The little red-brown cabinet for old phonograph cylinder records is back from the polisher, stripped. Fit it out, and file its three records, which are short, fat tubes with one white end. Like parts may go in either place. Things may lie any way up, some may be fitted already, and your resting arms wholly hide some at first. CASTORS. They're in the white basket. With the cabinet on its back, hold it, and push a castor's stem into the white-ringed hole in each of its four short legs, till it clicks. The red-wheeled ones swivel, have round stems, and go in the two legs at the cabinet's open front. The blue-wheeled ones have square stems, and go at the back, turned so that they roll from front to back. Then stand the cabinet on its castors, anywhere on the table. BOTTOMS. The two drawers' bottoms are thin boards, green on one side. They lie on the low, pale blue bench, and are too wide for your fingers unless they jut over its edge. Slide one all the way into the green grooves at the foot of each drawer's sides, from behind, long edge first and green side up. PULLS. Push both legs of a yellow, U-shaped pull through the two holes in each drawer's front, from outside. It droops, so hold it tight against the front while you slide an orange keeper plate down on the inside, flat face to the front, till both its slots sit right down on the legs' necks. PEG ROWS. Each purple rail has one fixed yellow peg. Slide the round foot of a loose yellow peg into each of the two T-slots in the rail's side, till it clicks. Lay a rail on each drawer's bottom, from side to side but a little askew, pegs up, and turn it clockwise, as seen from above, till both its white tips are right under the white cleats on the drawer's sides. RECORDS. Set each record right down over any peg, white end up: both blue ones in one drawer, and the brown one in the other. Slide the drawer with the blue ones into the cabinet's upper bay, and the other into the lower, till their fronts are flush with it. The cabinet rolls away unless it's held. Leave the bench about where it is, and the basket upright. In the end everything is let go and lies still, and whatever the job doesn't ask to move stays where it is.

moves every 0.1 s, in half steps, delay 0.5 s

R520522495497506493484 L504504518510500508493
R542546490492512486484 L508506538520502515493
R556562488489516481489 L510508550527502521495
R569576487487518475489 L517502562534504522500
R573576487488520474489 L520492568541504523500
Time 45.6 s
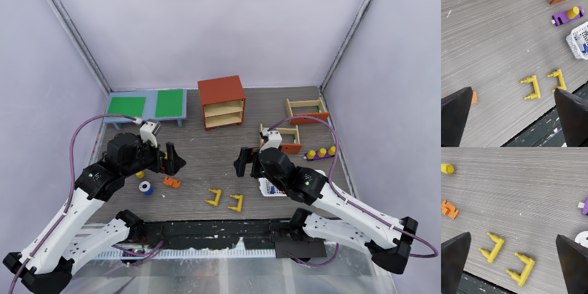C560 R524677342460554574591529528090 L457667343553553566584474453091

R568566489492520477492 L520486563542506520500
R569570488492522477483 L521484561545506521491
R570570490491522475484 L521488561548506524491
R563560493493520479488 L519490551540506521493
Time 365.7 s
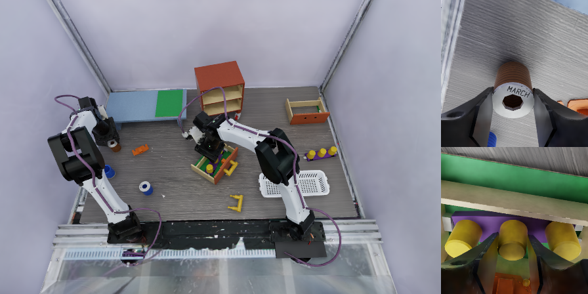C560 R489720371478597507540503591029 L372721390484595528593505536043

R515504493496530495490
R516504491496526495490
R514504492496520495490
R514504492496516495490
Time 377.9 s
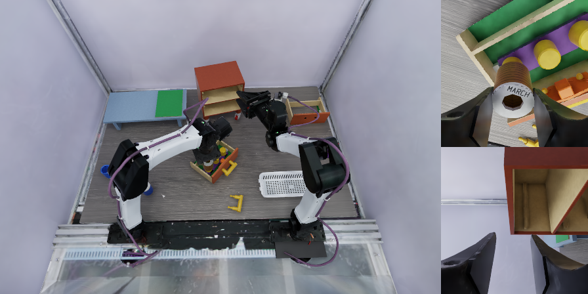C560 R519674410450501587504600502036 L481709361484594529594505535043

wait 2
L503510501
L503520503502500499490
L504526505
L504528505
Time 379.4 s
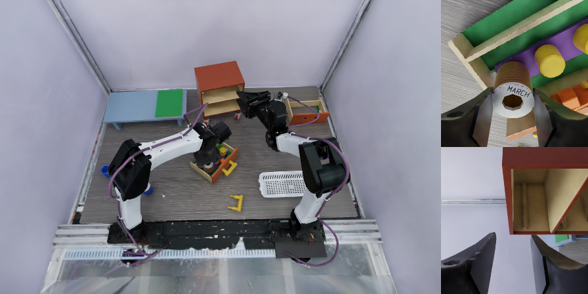C560 R519675410450501587504600501036 L481714361485594530594504535043

L501514502
L501514502
L501512502
L501512502
L501506502
L501506502
L501506502
L501506502
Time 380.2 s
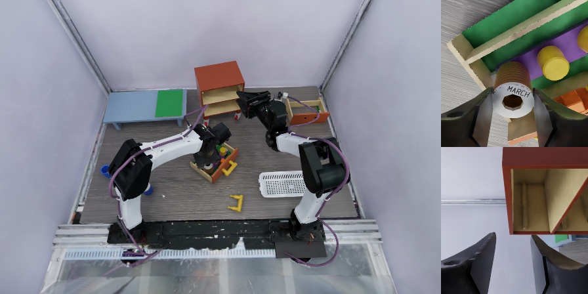C560 R519675410450501587505600501036 L481716361484594529594505535043

L501506502
L501506502
L501506502
L501506502
L501506502
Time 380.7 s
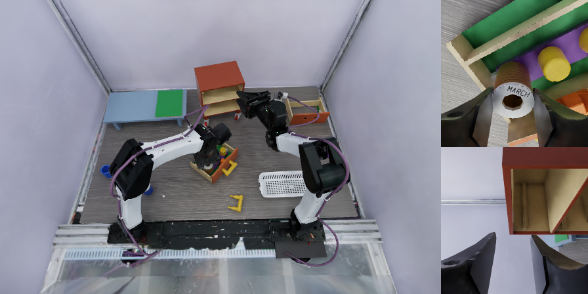C560 R519675410450501587505600501036 L481716361484594529594506535043

L501506502
L500502500
L500498500
L500498500500500500514
L500498500500500500514
L500498500500500500513
L500492500
L500484500
L501484502
L501484502
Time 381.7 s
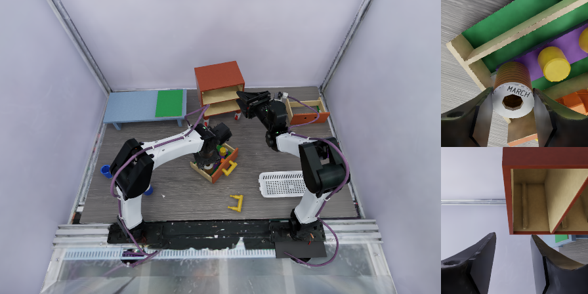C560 R519675410450501587505600501036 L481716361483594528594506535048

L500474500
L499462498502500499500
L496452495500500500500
L490446492497500503500
L490436492499500503500
L491428495501502502500
L498422501510508498500
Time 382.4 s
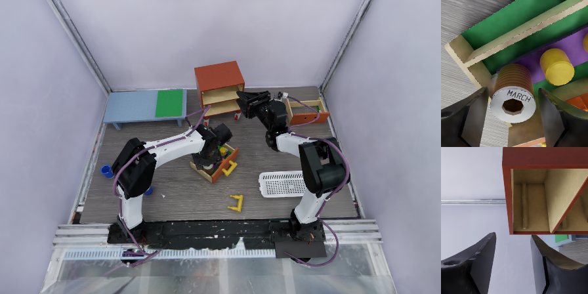C560 R519675410450501587505600501036 L481717361482595527594507535056

L504418505520514495500
L506438499531524497495
L510456498539532498495
L519476503544534495494
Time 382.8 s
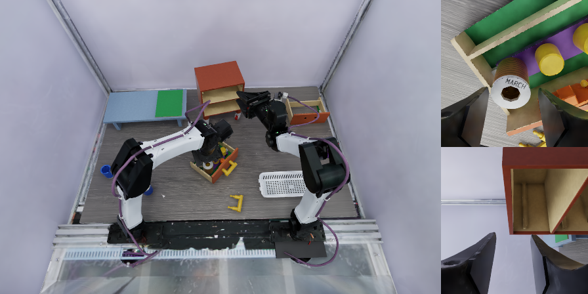C560 R519675410450501587505600501036 L481711362483595528594507535056

L529488511547534492500
L531490515550536490495
L529488511552536489500
L526482504552538489495
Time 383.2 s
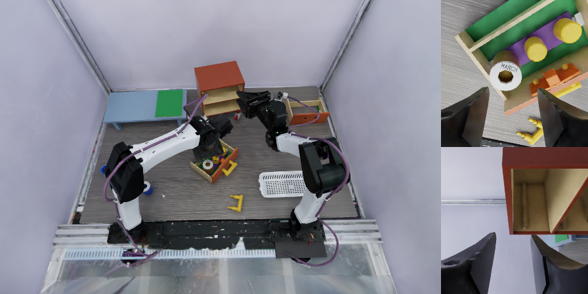C560 R519675410450501587505600501036 L483701362488592537596500529053

L527476506554538489500
L528474505555538490495
L528476503555538490500
L527476501553538491495
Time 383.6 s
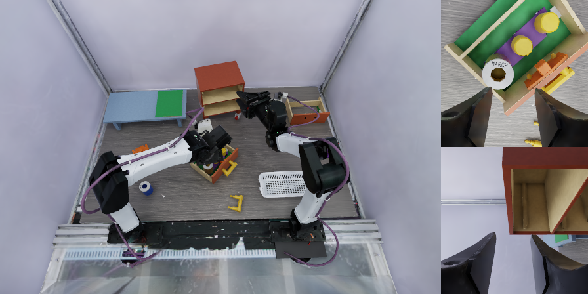C560 R519675410450501587505600501036 L486700359499584555599494511047

L526474499551538492500
L525470497551538492494
L526470495551538492500
L525470491551538492500
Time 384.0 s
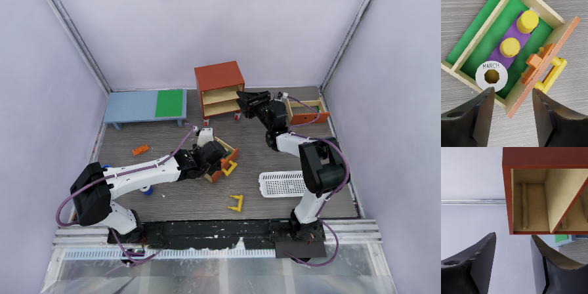C560 R519675410450501587505600501036 L488699356514570570599490490042

L524470489551538492500
L526468488550540490500
L527466486550542488500
L524474485539536489500
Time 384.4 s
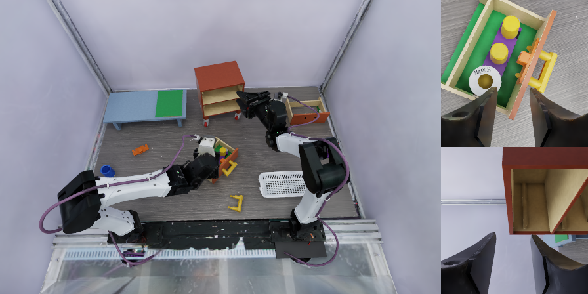C560 R519675410450501587505600501036 L489699353529555578595493469036

L519480485530528489500
L516486486521520488500
L511494486515516489500
L507502486510512493500
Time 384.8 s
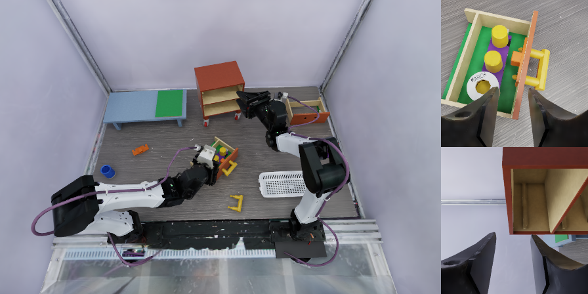C560 R519675410450501587505600501036 L490700350543539582588502453034

L505508487508512494500
L505512487507512497500
L502518486505512498500
L505514487505510498500
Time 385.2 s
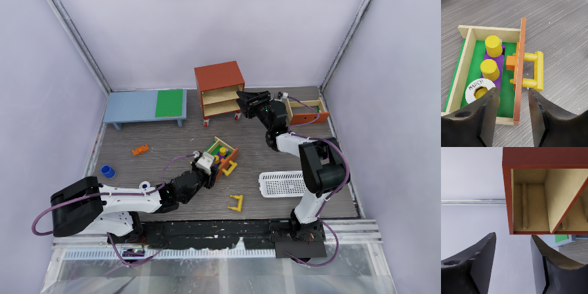C560 R519675410450501587505600501036 L490699349551528581583507445034

L507510490504508498500
L507504492504508498500
L507504492504508498500
L507504492502508499500
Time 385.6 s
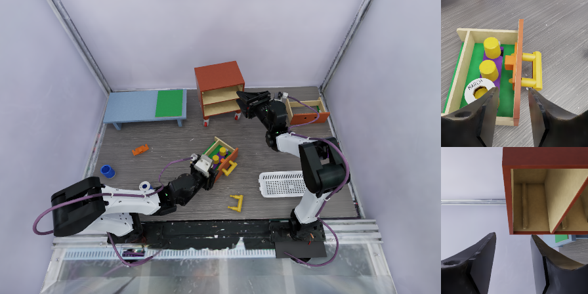C560 R519675410450501587505600501036 L490700348554525581582507443034

L506506493502508499500
L505508491502506499500
L504506494
L503502497
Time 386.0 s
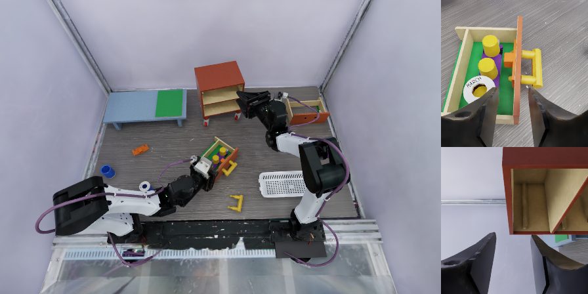C560 R519675410450501587505600501036 L490701347555524580581507443034

L502496499
L500496500
hold
hold
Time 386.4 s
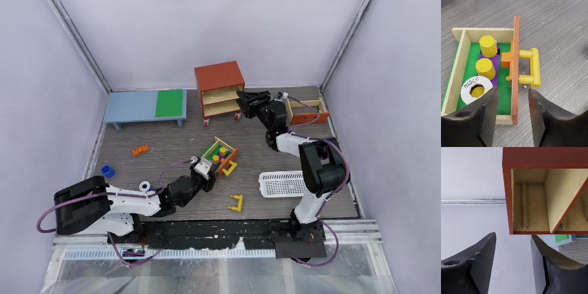C560 R519675410450501587505600501036 L490701346556523579580508441034

hold
L503504507499502498500
L508508514500504496500
L515514519502504495500
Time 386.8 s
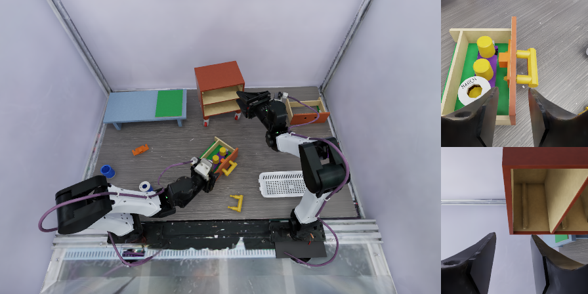C560 R519675410450501587505600501036 L491701346557522579580508440034

L516520526502502495500
L515520528502498495500
L515514528504498494500
L512510526504496494500
L509506525504496494500
L507498521503496492500
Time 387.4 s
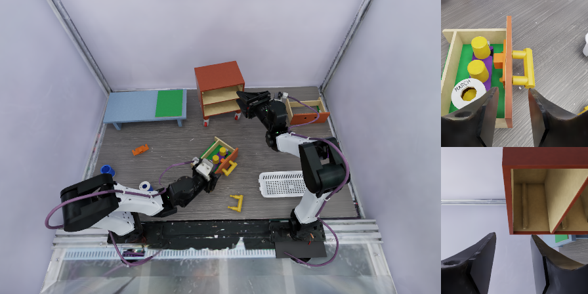C560 R519675410450501587505600501036 L493704346560522577578507438034

L505496520503496492500
L503498516502496495500
L500504515
L498508514500496500500
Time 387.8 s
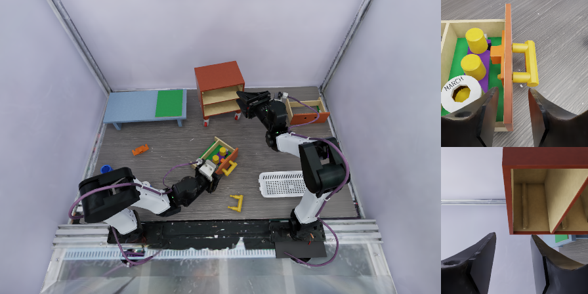C560 R519675410450501587505600501036 L494710348559524577578508437034

L497512512
L497508512
L497504512
L495500513
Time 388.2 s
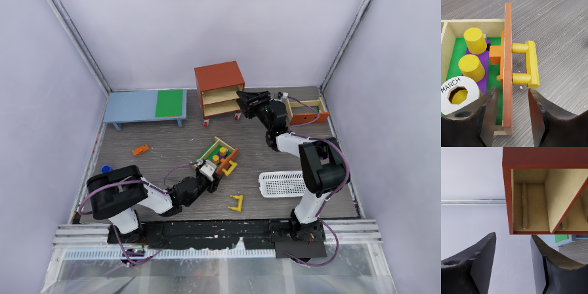C560 R519675410450501587505600501036 L494711349560522577578507438034

L495498513
L494498511
L496500511
L498502505
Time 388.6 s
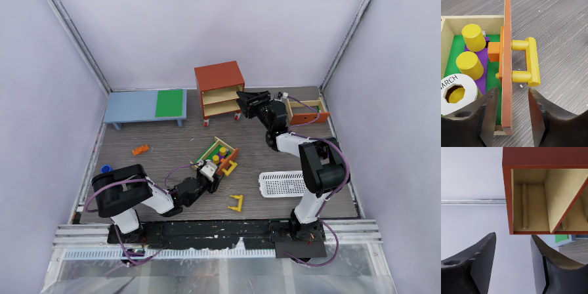C560 R519675410450501587505600501036 L495713349559523577578507438034

hold
hold
hold
L501496502
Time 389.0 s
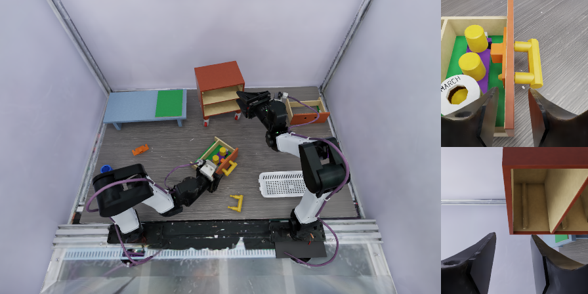C560 R519675410450501587505600501036 L494713350559522578579507439034

hold
hold
hold
hold
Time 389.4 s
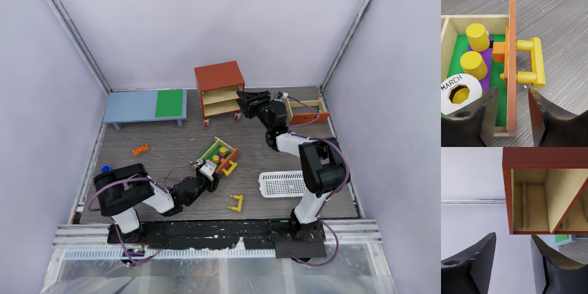C560 R519675410450501587505600501036 L494713350558523578579507439034

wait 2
L503496501500500500466
L503496501500500500466
L503498501500500500478
L503498501500500500493
L503498501500500500493
L503496501500500500493
R494500516 L500482496498504505493
R487500530498502501500 L499466492494506511493
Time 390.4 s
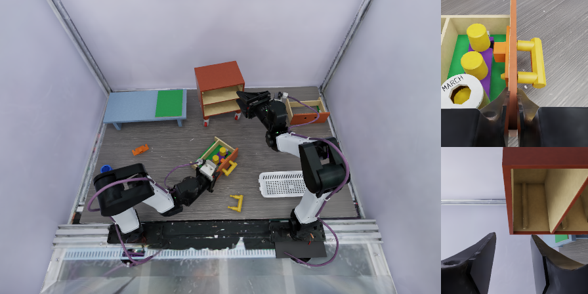C560 R519675410450501587505600501036 L494713350558523578579507439008

R480500544 L505442496495516509493
R476510555 L514424502497524503493
R480530553490502498500 L528422523502538495493
R485538549488504497500 L538424535505550491493
R487536543488504497500 L539432546508560488493
R486530542490504498500 L540432545509568487493
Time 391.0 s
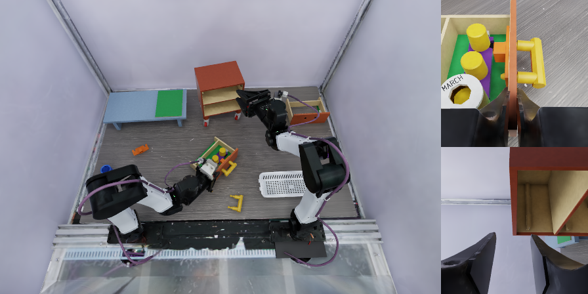C560 R518672411450499586504600504036 L493712350558527577578509438008

R486530542492504497500 L542430549511570486493
R487532543492504497500 L542434549513570485493
R487534543492504497500 L541432552513568485493
R487532543492504497500 L537432552515564484493
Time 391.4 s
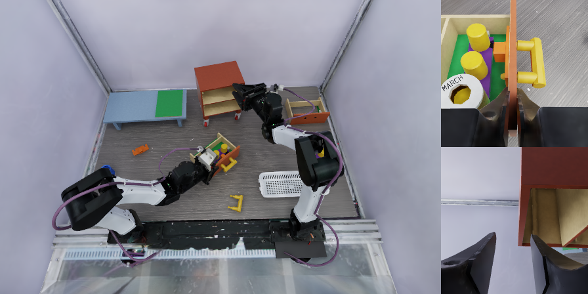C560 R514671417449498586504600504036 L493706355566533567569507428008

R492532535492504497500 L534438531516552486493
R489532534493504499500 L529442526518542485493
R489530534493504499500 L525450522518536487493
R491530533493504499500 L522456519517530488493
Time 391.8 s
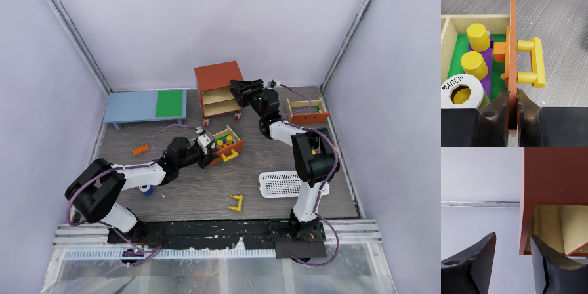C560 R512670422448498586504600504036 L494702366580534549551502414008

R494530527493504499500 L516458530517522488493
R500532520492506497500 L512458527518518487493
R501530517493506499500 L516458526518518487493
R501530517493506499464 L514460527519516489493
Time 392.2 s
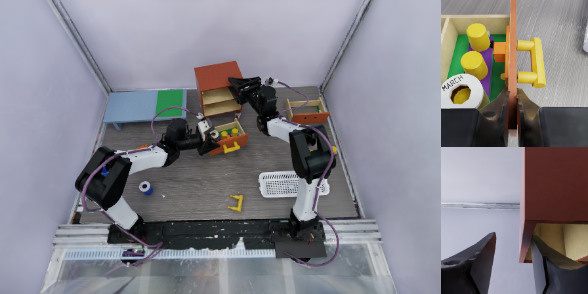C560 R510670425448498586504600505036 L495698374589532534536500407008

R501530517493504499464 L513460523517514490493
R499522513496504500477 L513460523517512490493
R501504508500502500493 L512462521517512490493
R502504505500502500493 L512464521517512490493
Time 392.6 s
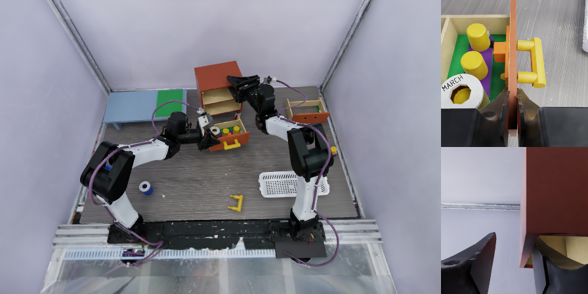C560 R509670427448498586503600505036 L495697378591531529530500405008

R502504505500502500493 L514464520517512490493
R503504503 L515464518517510490493
R503504503 L515462513518510487493
R503504503 L515462509518510487493
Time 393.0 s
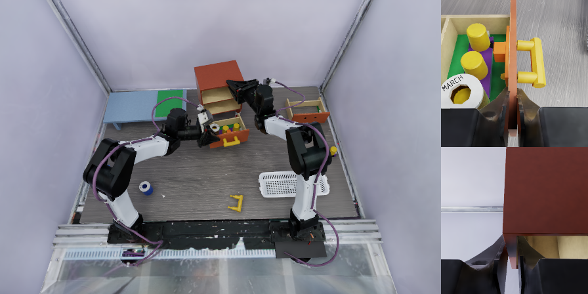C560 R509673428449501586504600502008 L495697381591530528529500404008

R503504501 L515460509518510487493
R503504501 L517460508518510487493
R503504501 L517460508518512487493
R503504501 L515460509517510490493
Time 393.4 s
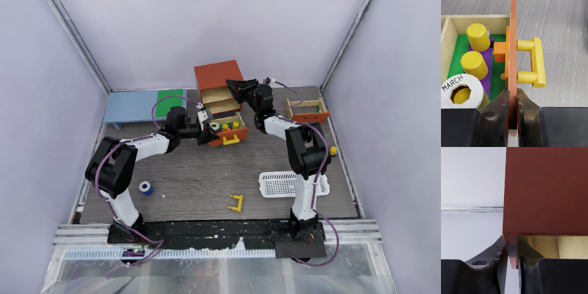C560 R509673428449500586504600502008 L495697383591531528529500404008

R503504501 L513462509517508490493
R503504501 L509470509515504493493
R503504501 L503480507511502495493
R503504501 L500490504506500499493
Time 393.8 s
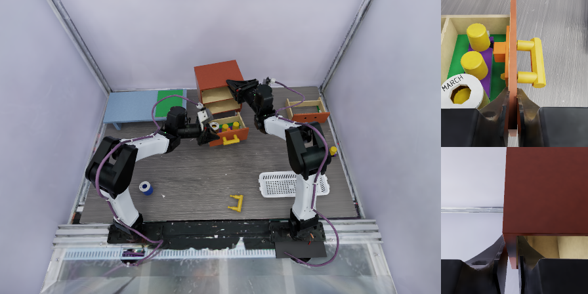C560 R509673428449500586504600502008 L495697383591530527529500404008

R503504501 L499496503
R503504501
R503504501
R503504501
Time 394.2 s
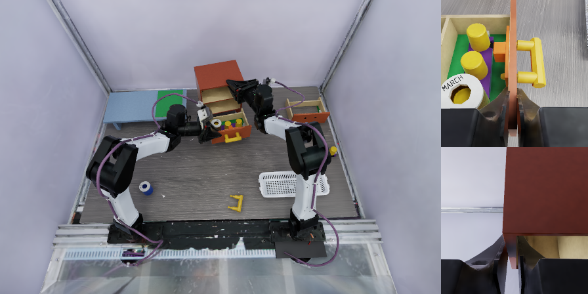C560 R509673428449500586504600502008 L497693384594524525525504403008

L496502506
L493502510
L490502516
L488506517
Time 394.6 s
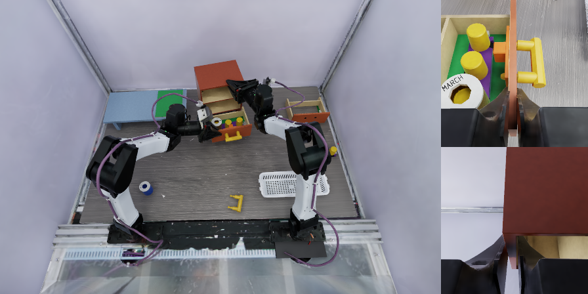C560 R509673428449500586504600502008 L497692384594523525524506403008

L490512511495500502493
L493516508493502503493
L495520504490502502493
L495520504490502502493
L495518502492502501493
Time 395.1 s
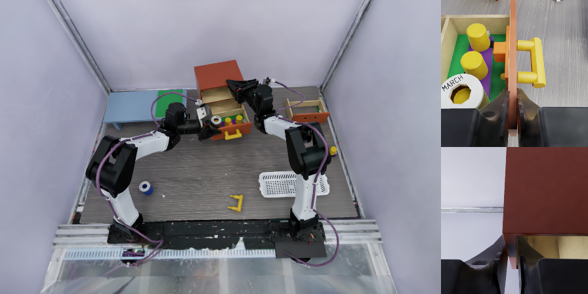C560 R509673428449500586504600502008 L496690386594522526525508404008

L497518499492502501493
L498518495492502501493
L499518494493502503493
L499518494493502503493
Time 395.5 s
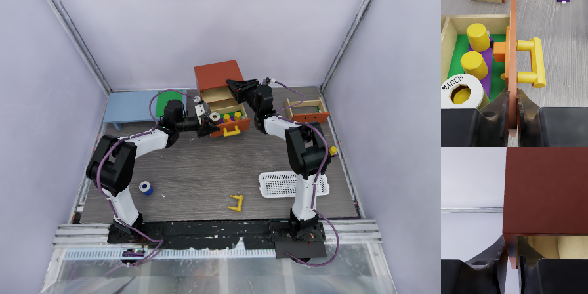C560 R509673428449500586504600502008 L495689388594522527526509404008

L499518494493502503493
L499516494492502501493
L500514496494502501493
L500508496
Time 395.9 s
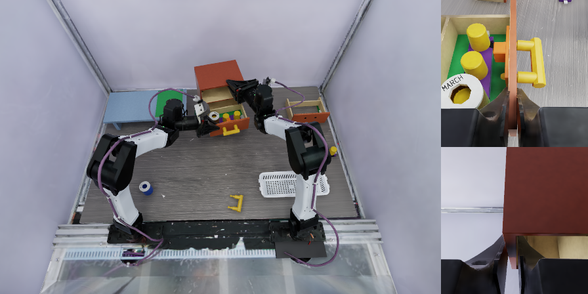C560 R509673428449500586504600502008 L494690389594522527526509404008

hold
hold
hold
hold
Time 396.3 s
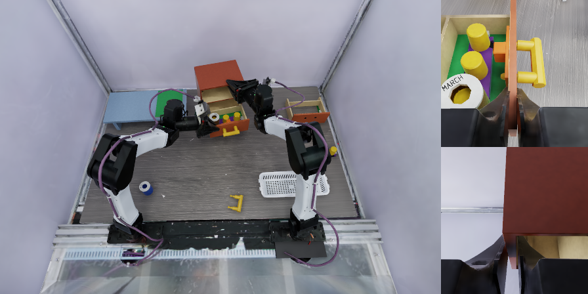C560 R509673428449500586504600502008 L494691389594523526525507404008

L501498502
L499498503
L499498507
L500498509
L499500512
L499500513
L498500514498500501493
L498500516
L497500519
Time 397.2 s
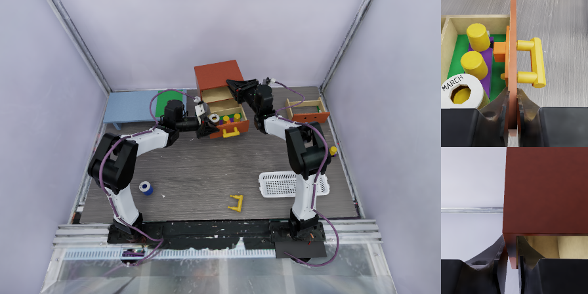C560 R509673428450500586504600502008 L494692389594523525525506403008

L496502520
L494504520
L494504520
L495504518
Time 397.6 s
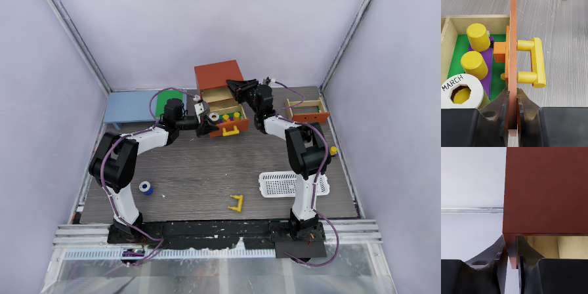C560 R509673428450500586504600502008 L494692391594523526525506403008

L496502520
L496502520
L495500522
L495500518
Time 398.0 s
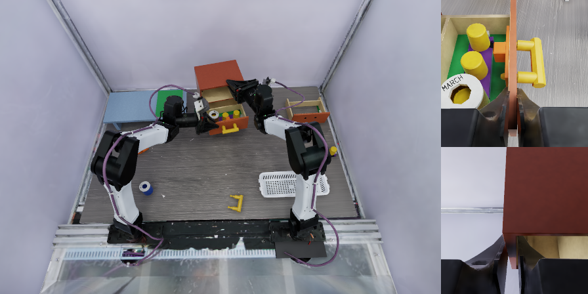C560 R509673428450500586504600502008 L494691393594523525525505403008

L497498512
L497498508
L497498508
L499498507
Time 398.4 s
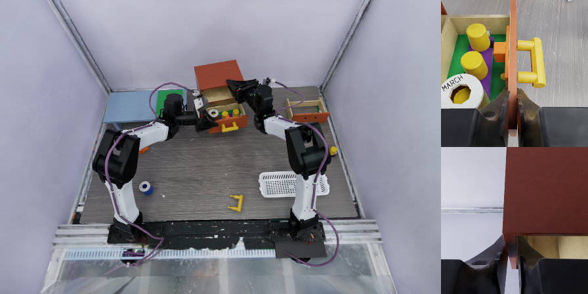C560 R509673428450500586504600502008 L493692395594523525525504403008

L499498507
L498498505
L498498505
L498498505
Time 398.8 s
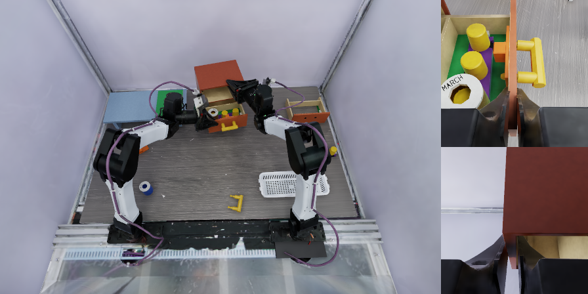C560 R509673428450500586504600502008 L493692396594524525524504403008

L498498505
L498498505
L498496505
L500496504
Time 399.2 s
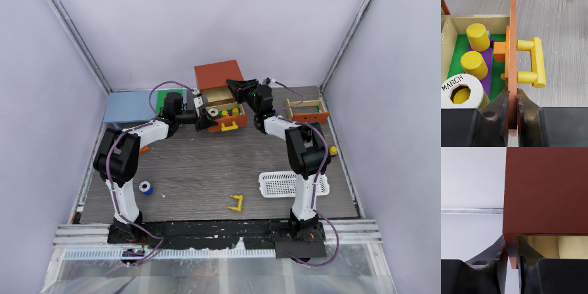C560 R509673428450500587504600502008 L493692397594524524524504403008

L497498512
L494498520
L494500529
L492500530501500502493
L491498528
L492496526
L492496526
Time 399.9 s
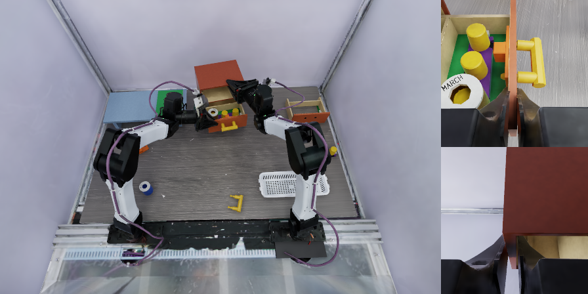C560 R509673428450500587504600502008 L493692397594524524524505403008

L493494527
L492494526
L494492520
L496492515
